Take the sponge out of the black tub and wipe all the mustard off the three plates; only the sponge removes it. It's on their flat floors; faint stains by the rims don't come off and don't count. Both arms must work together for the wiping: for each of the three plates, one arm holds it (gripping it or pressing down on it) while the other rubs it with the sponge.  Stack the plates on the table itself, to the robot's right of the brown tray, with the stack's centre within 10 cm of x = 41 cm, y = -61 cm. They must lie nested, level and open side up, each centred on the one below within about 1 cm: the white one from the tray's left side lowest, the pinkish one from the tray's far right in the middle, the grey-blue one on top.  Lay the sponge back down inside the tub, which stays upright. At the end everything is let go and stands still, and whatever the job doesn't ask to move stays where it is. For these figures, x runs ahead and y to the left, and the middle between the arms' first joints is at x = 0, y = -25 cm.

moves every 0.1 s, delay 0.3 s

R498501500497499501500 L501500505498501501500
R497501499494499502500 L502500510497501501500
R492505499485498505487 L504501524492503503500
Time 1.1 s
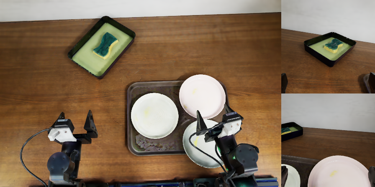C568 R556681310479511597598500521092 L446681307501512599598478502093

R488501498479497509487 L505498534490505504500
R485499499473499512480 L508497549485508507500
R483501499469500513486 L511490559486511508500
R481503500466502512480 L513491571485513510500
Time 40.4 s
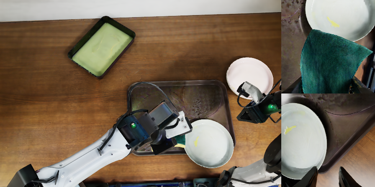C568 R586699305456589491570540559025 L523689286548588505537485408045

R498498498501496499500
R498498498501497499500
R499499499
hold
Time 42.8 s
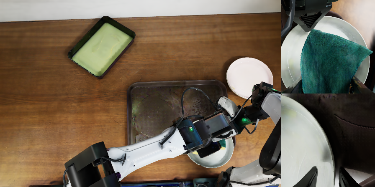C568 R574720301458590491566537566025 L557696285547588507537487408045

R501500504
R501499503
R502499503
R502499503
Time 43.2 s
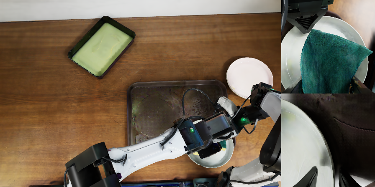C568 R573721301456589490566539564025 L557696284547588507537487408045

R502499502
hold
hold
hold
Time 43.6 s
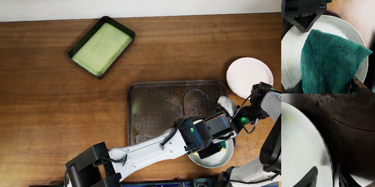C568 R573720301456589491567539563025 L557696284547588507537487408045

R501500501501500499475
R500500500500500499475
R500500499500500500493
hold
hold
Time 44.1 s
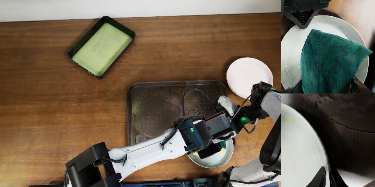C568 R573721302456590491567539564006 L557696284547588507537487408045

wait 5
L501507503
L503515507500499499490
L507529513499499498490
L507541516498499497490
L499551512
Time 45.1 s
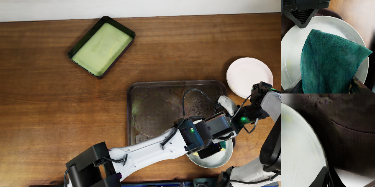C568 R573720302456589491567539564004 L557697284547588507537487408045

L492554507496499502490
L491544499496501503490
L491533496497501502490
L491523496497501502490
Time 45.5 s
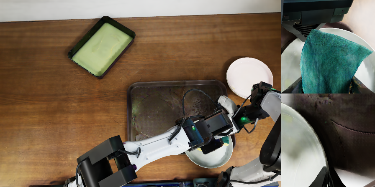C568 R573720302456589491567539564004 L563707289552585509538487408045

L490519496498501502490
L486515494498501502490
L481513492498501502490
L484509485498501502490
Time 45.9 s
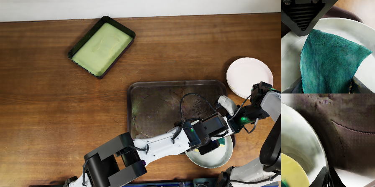C568 R573720302456589491567539564004 L563714290551586509538486409045

L492501480
L498501481498501502490
L505501482
L508502492497501502490
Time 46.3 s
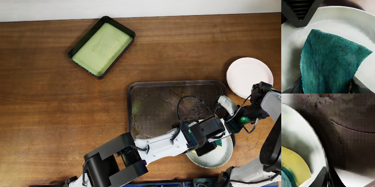C568 R573720302456589491567539564004 L561717288550586508539486409045

L510503502
L504506513
L497507517
L488506517
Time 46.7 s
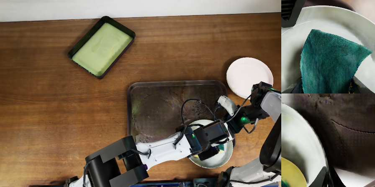C568 R573720302456589491567539564004 L563717285549587508538487408045

L482506514
L481505500499502502490
L480504488499503502490
L485501479499503502490
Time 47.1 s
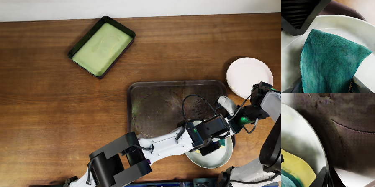C568 R573720302456589491567539564004 L563717290549587508539486409045

L490500474499503502490
L499501477499502502490
L505501480498502502490
L506503492498501502490
